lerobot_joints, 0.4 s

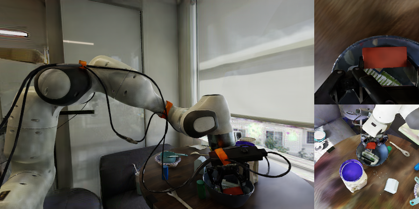R joints -9 10 -9 -110 -3 131 -69, 615 -198 54, 16 -12 -98, -80 57 -20, 62. Camera 156 -548 397, 44 90 -6, 90 -44 -2
{"j1.pos": -8.6, "j2.pos": 10.5, "j3.pos": -8.6, "j4.pos": -110.3, "j5.pos": -3.5, "j6.pos": 131.5, "j7.pos": -68.6, "grip.pos": 71}

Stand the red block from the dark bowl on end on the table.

{"j1.pos": -8.2, "j2.pos": 8.2, "j3.pos": -8.4, "j4.pos": -109.1, "j5.pos": -3.7, "j6.pos": 127.4, "j7.pos": -69.3, "grip.pos": 25}
